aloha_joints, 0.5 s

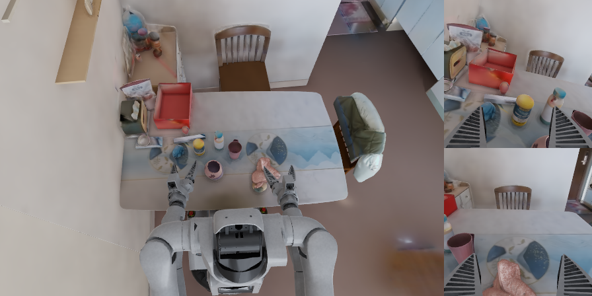R joints -144 3 0 -167 -2 -29 2, 345 -237 209, 90 -1 -43, -1 -100 1, 119. L joints 136 -6 0 -167 -10 35 -3, 377 205 226, 92 -6 -38, 3 -97 23, 101. Camera -122 44 1322, 47 -1 -88, -4 -100 -1
[2.368, -0.112, 0.000, -2.915, -0.171, 0.613, -0.047, 0.84, -2.519, 0.046, 0.008, -2.922, -0.030, -0.499, 0.039, 0.99]

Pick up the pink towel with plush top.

[1.986, 0.075, 0.318, -2.842, 0.027, 0.947, 0.085, 0.85, -2.471, 0.030, -0.226, -2.887, -0.155, -0.646, -0.123, 0.99]
